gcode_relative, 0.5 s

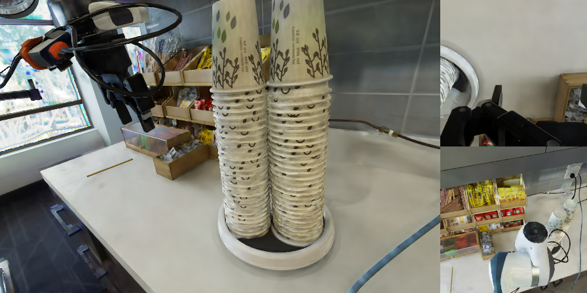R 398 -91 229, 19 4 -98, 2 100 4, 88. Camera 201 -502 341, 67 64 -38, 65 -75 -11

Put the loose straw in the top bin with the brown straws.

G91 G1 X5.5 Y49.7 Z-21.9 A-0.2 B1.3 C-0.7 S34.0
